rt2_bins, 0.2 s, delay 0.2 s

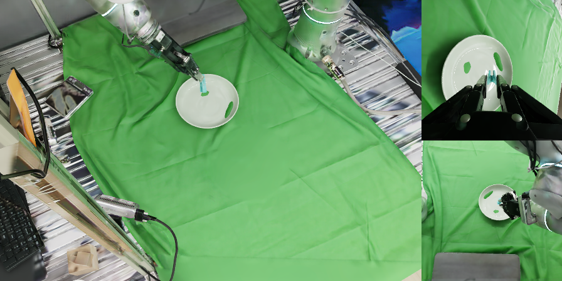R 423 23 108, -49 46 -74, -24 74 62, 13. Camera 642 615 1007, -17 -39 -90, -91 41 -1

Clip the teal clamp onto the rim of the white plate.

0 120 106 124 116 153 111 254
